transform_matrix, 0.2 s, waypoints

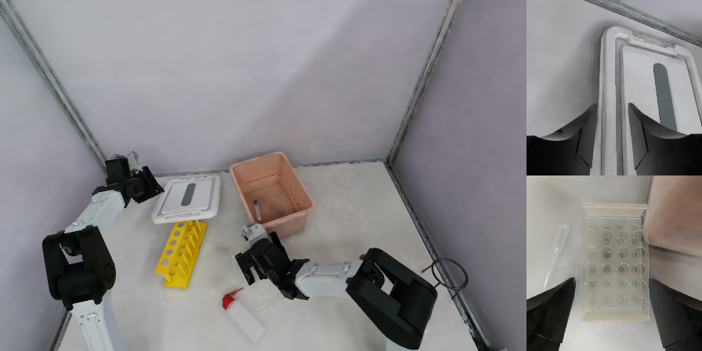R 329 -4 34, 71 37 -60, 50 -86 7, 86. L 583 346 108, 76 -9 -64, 18 -92 34, 35. Camera -76 -19 853, 68 -2 -73, -6 -100 -3
right matrix: 0.495 0.503 0.708 0.329 0.350 -0.862 0.367 -0.004 0.795 0.066 -0.603 0.034; gripper: 0.086
left matrix: 0.623 0.175 0.763 0.583 0.375 -0.922 -0.094 0.346 0.687 0.345 -0.640 0.108; gripper: 0.035

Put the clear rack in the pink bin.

right matrix: 0.502 0.505 0.703 0.327 0.355 -0.861 0.365 -0.005 0.789 0.067 -0.611 0.028; gripper: 0.087
left matrix: 0.630 0.178 0.756 0.582 0.373 -0.923 -0.094 0.346 0.681 0.341 -0.648 0.108
